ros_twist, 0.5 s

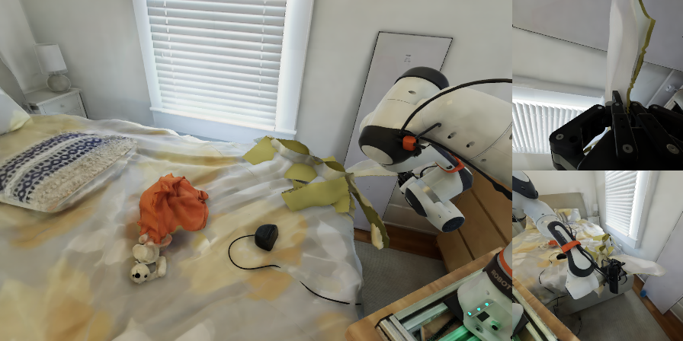R 525 -278 115, 91 -39 -10, -17 -14 -98, 6. Camera -68 646 712, 75 -35 -56, -40 -91 4

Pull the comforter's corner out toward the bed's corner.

twist: {linear: {x: 0.000, y: 0.001, z: -0.001}, angular: {x: 0.00, y: 0.00, z: -0.01}}
gripper: {position: 0.000}
